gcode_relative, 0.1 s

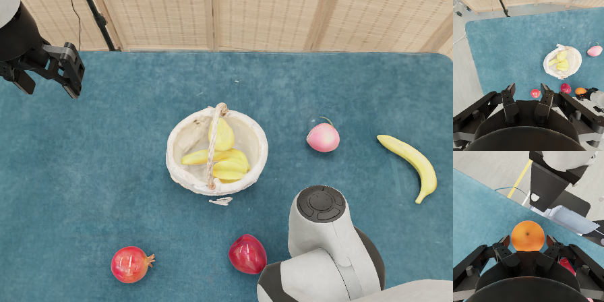R 279 -202 49, -26 -16 -95, -53 85 1, 85. L 494 252 418, 0 0 -100, -2 -100 0, 59. Camera 249 -17 846, 36 2 -93, 7 -100 1

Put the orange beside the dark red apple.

T1 G91 G1 X-0.9 Y-0.2 Z-2.6 A0.0 B0.0 C0.0 S85.0
T2 G91 G1 X0.0 Y0.0 Z0.0 A0.0 B0.0 C0.0 S59.8
